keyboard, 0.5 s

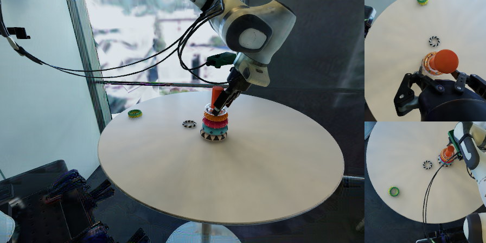R 131 284 632, -35 90 27, 61 0 80, 88. Camera 394, -1 46 89, 100 2 0

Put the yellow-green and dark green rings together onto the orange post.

-
